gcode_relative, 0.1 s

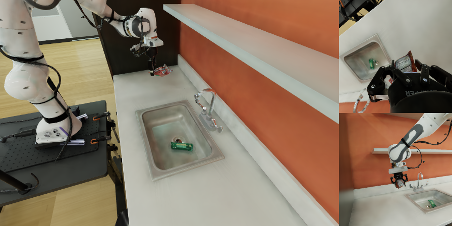R 550 166 289, -3 -18 -98, 38 91 -17, 73. Camera 383 -715 778, 21 69 -69, 95 -31 -1

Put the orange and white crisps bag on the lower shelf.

G91 G1 X-1.8 Y-15.1 Z24.0 A-0.7 B-0.9 C4.8 S72.5
